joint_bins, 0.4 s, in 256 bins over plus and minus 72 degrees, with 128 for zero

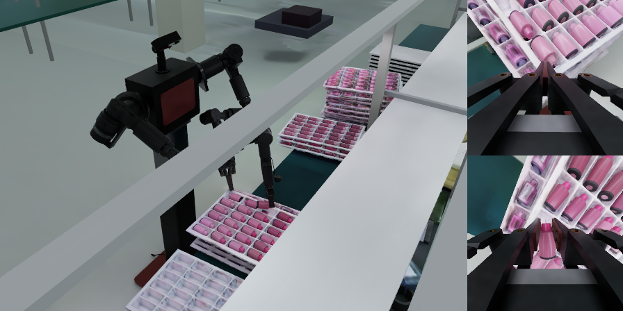R joints -28 86 77 -62 24 103 7, 575 -75 249, 18 1 -98, 53 -84 9, 20. L joints 44 98 -23 -103 -3 93 -68, 341 -45 208, 51 -37 -78, -59 -81 0, 0. Camera 1195 -1307 1435, -46 69 -56, 83 55 0

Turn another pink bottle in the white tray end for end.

137 123 116 142 146 127 47 45 127 127 129 128 127 128 127 0
